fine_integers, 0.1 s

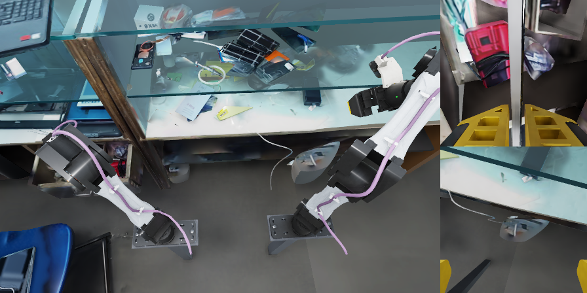R 261 -383 703, 51 15 -84, 27 -96 0, 93. L 291 486 385, 42 -6 -90, 91 0 43, 8. Camera -170 35 1261, 49 -1 -87, -5 -100 -2
26062,-38320,70307,-29132,-4062,-8453,9300,29092,48586,38528,19688,19373,3731,775

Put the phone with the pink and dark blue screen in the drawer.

26082,-38327,70301,-29119,-4067,-8454,9300,30403,48831,34662,19508,19331,4664,0
